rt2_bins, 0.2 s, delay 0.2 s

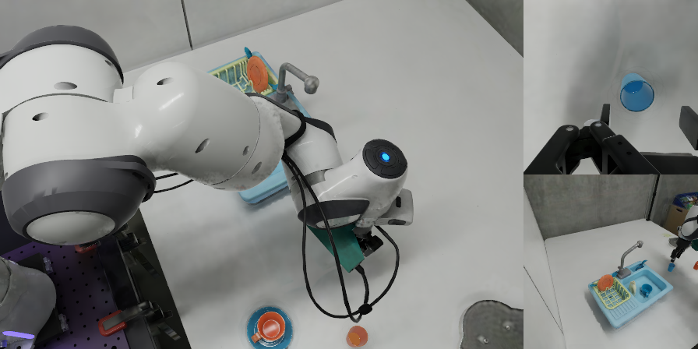R 647 -145 108, 1 2 -100, -19 98 2, 67. Camera 336 -362 984, 22 43 -87, 89 -45 0

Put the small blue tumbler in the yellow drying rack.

0 128 128 128 128 128 128 59
